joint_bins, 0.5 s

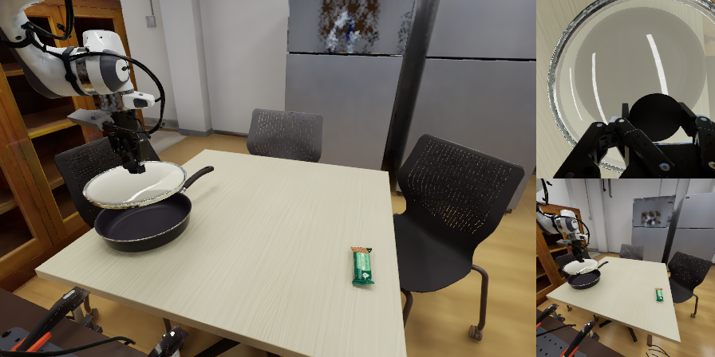R joints 25 35 1 -106 -3 141 38, 574 286 209, 0 -1 -100, 19 98 -1, 59. Camera 18 -332 552, 83 32 -46, 35 -94 -1

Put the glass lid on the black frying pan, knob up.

128 141 127 131 127 139 128 56
